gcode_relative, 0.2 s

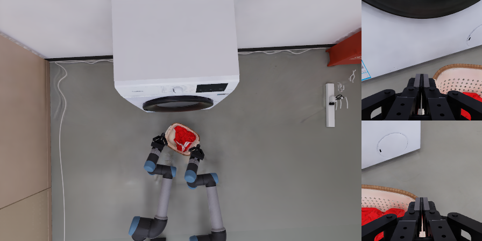R 912 -138 294, 64 -30 -71, -43 -90 0, 1. L 1015 133 284, 75 -32 -58, -39 -92 0, 1. Camera 1030 -2 1649, 7 -1 -100, -5 -100 0

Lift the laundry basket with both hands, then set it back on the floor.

T1 G91 G1 X-12.1 Y5.2 Z-11.2 A0.0 B0.4 C-1.2 S41.6
T2 G91 G1 X-9.1 Y3.0 Z-12.8 A0.0 B0.6 C-1.2 S41.1
